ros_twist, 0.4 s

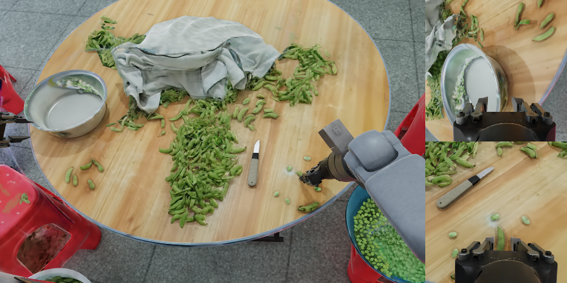R 598 -174 13, 24 39 -89, 85 -52 0, 28. L 418 556 109, 65 -7 -76, -76 6 -65, 42. Camera 100 -210 851, 50 30 -81, 40 -91 -9

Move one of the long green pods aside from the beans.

right_twist: {linear: {x: 0.000, y: -0.001, z: -0.008}, angular: {x: 0.00, y: 0.00, z: 0.00}}
right_gripper: {position: 0.027}
left_twist: {linear: {x: 0.000, y: 0.000, z: 0.000}, angular: {x: 0.00, y: 0.00, z: 0.00}}
left_gripper: {position: 0.042}
